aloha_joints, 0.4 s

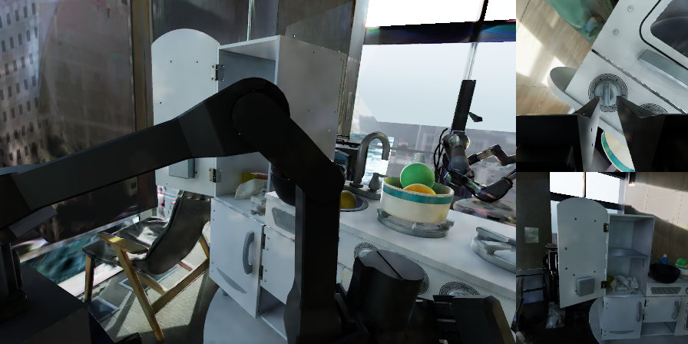R joints -56 158 73 79 -25 143, 375 -434 402, 85 -52 -10, 39 73 -56, 20. Camera -73 -353 674, 85 47 -24, 50 -86 6
[-0.986, 2.763, 1.275, 1.382, -0.432, 2.497, 0.23]

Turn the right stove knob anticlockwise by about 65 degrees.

[-0.979, 2.771, 1.309, 1.356, -0.425, 2.504, 0.22]
